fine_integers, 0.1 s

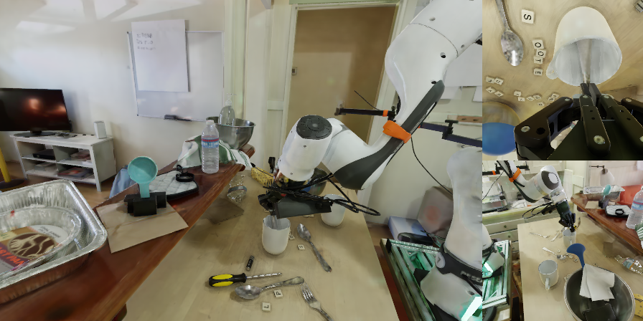R 485 -36 126, 24 -42 -87, 86 51 -1, 8. Camera 411 593 516, 27 -90 -34, -96 -29 3
48475,-3597,12602,13263,23288,-3573,763

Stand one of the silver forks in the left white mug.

48222,-3640,12701,13279,23266,-3526,15
